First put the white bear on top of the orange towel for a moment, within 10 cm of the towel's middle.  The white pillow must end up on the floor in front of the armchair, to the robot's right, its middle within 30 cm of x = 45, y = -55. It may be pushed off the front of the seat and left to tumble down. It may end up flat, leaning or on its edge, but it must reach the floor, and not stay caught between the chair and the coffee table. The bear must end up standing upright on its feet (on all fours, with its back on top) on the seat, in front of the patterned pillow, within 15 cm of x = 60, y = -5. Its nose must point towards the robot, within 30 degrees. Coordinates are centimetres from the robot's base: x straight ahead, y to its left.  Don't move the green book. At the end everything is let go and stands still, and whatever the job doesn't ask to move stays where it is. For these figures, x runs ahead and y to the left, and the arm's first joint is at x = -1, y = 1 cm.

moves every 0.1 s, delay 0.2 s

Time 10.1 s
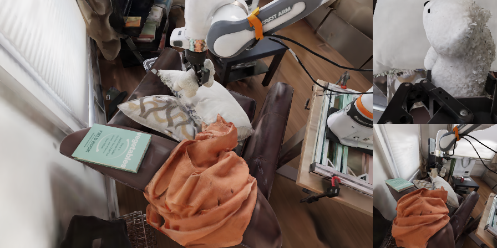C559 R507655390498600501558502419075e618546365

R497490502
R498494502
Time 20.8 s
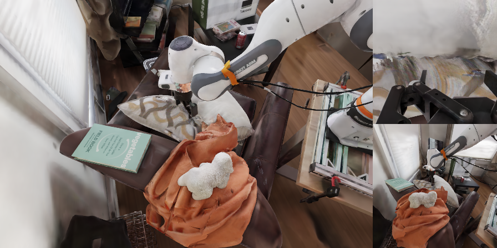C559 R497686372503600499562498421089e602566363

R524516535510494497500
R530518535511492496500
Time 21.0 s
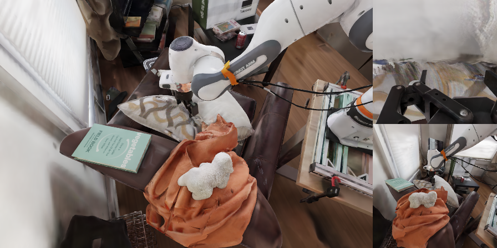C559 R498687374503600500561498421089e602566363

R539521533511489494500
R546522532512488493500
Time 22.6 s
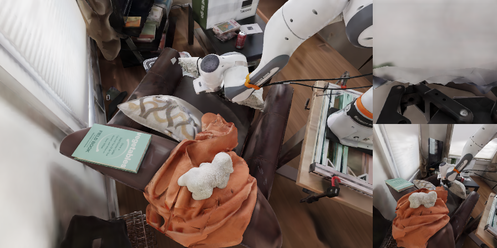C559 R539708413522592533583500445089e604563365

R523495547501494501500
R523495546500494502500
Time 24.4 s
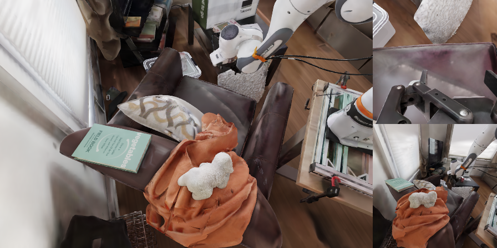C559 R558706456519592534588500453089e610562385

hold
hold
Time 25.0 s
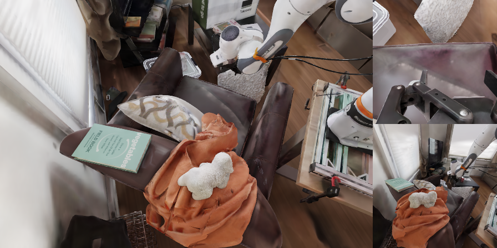C559 R558706456518592534589500454089e610562384

R492428443
R495415434
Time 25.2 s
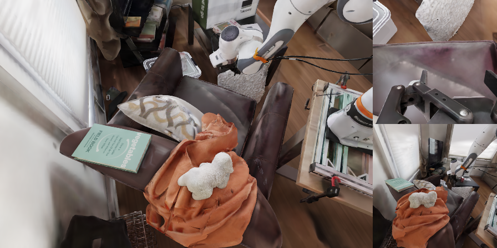C559 R557705454518592535589500454089e610561384

R498410430
R500413428
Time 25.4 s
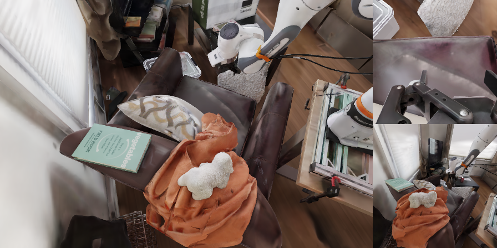C559 R554698448517592535589501454089e613556379

R501418428
R500426427
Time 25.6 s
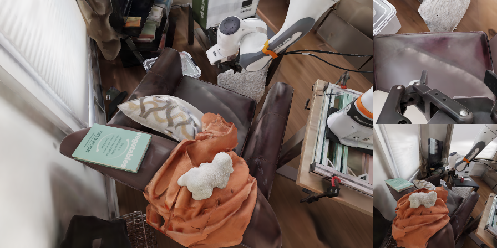C559 R550683436517592536589502454089e620546372

R499432425498502499500
R496440421497504500500
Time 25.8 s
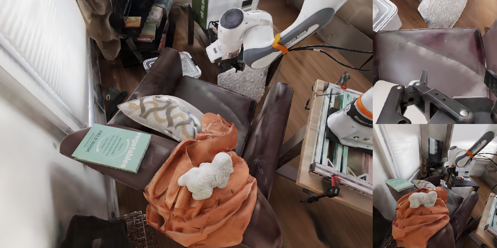C559 R548671425517591537589502455089e626540367

R494446418496505501500
R492453415494508503500
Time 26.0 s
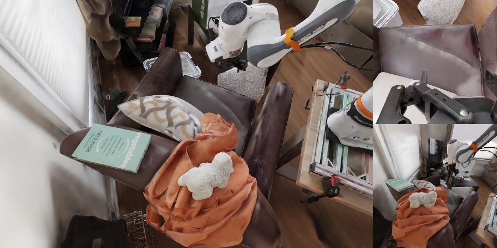C559 R547663418517591537589502455089e631537364

R489457414493510505500
R486462412493512506500
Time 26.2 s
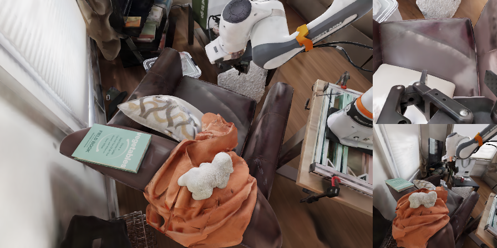C559 R545655405516592537588503454089e636534361

R483467411492512506500
R481473407492513506500
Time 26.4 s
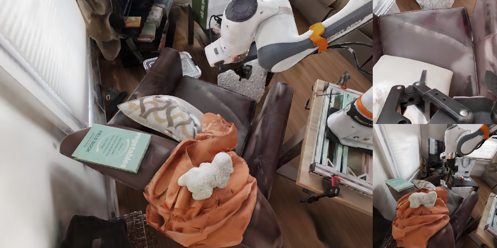C559 R543649392514593534587505450089e639532358

R480477405492513506500
R478479404492513506500
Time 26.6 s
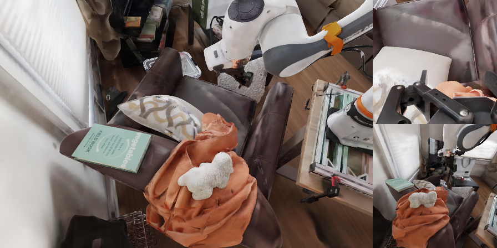C559 R539644376511595529583508444089e642531355

R477481404492512505500
R476482404492512505500
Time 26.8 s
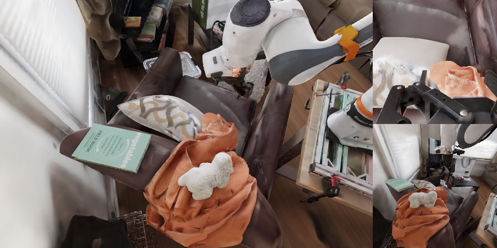C559 R536641361508596526579510439089e642531353

R474484404492512505500
R473485403492513505500
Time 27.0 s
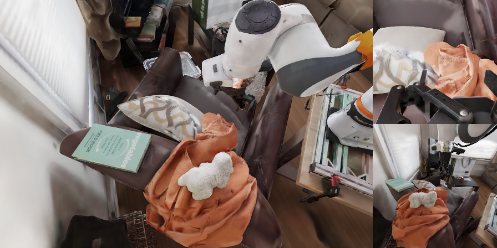C559 R533638347504597522575512435089e642531350

R472486403493513504500
R472486403493512504500
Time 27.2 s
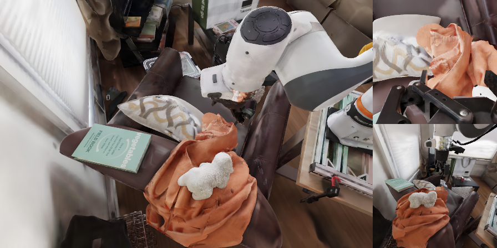C559 R529635332500598519570513430089e640532348

R471486402492512504500
R474488415493511503500
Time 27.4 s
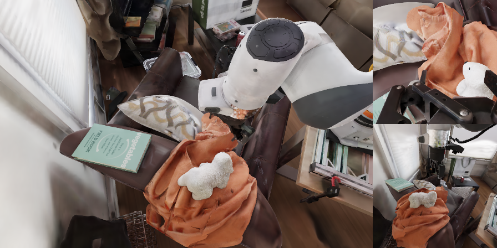C559 R527633322498599517567514427089e638533346

R478490428494509501500
R485494455495506499500
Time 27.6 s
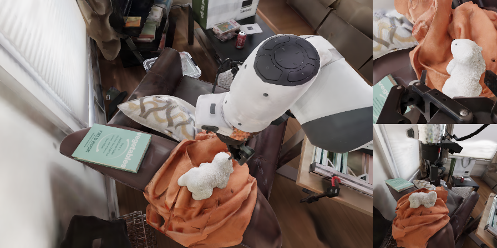C559 R523631307494599514562515423089e635535342

R490496476497504498500
R494498490498503497500
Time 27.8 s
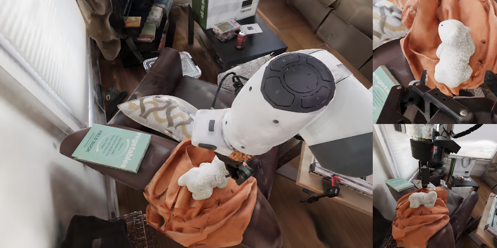C559 R520630293491599511557515419089e631538338

R498497496498502496500
R500497497498501496500
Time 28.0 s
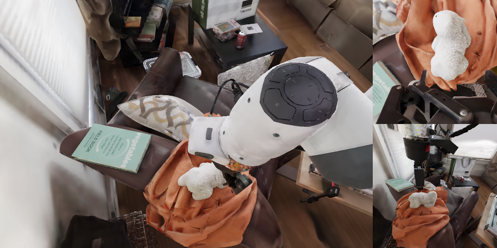C559 R518630290490599511556514418089e630540337

R501497497498501496500
R500497497498500497500
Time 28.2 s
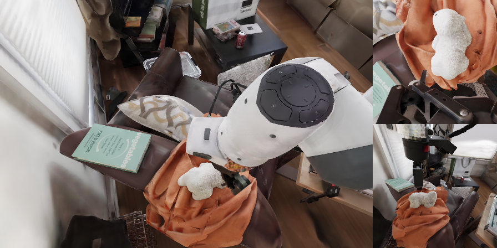C559 R518630290491599511555514418089e629540337

R500499497
R500500498
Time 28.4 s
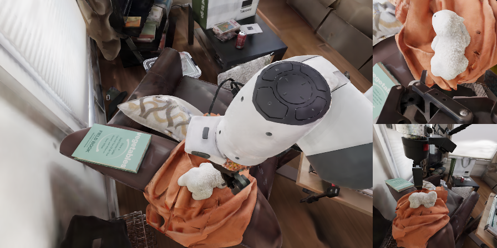C559 R518629290492599510554513417089e629540337

hold
hold
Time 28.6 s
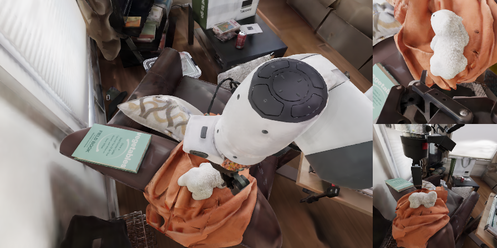C559 R517629289493599510554512417089e628541337

hold
hold
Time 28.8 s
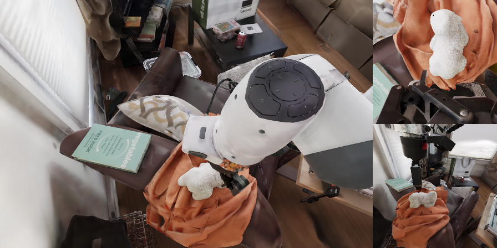C559 R517629289493599509555511417089e628541337

hold
hold
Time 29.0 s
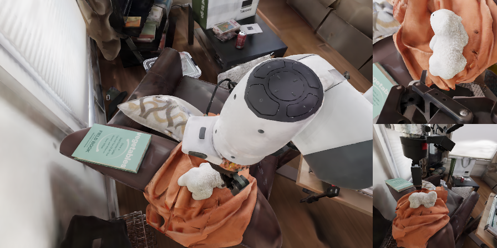C559 R517629289494599509555511417089e628541337

R500512501
R499524503
R497541504499501499500
R495554505
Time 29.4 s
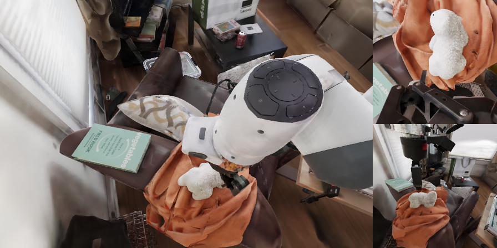C559 R518630289494599509555511418089e627541337

R494560506
R495560505
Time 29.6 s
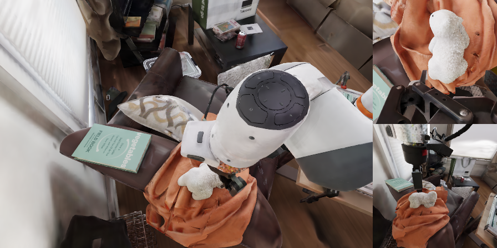C559 R518633289495599509555510417089e627542337

R496555505
R496551505
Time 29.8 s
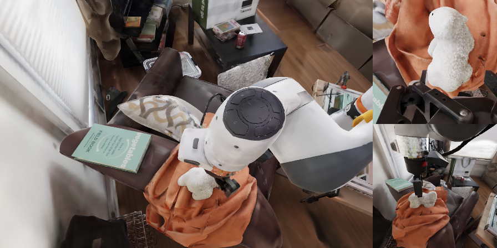C559 R517644290496600509555509417089e623545336

R497539505
R497530505
